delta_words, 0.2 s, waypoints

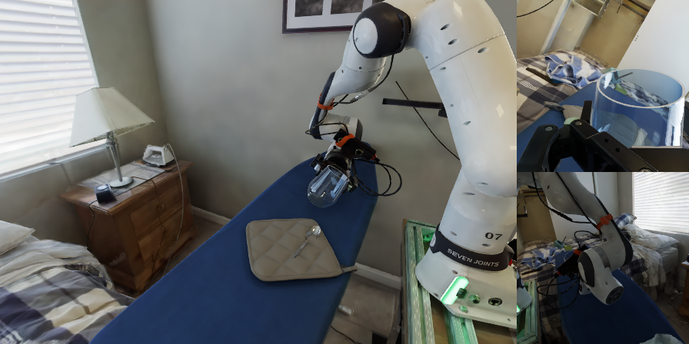R 198 328 616, -37 -5 -93, -81 -48 34, 81. Camera 435, -1 43 90, 100 2 0

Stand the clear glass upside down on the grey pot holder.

R left 1 near 1 tipaway 0 close 40
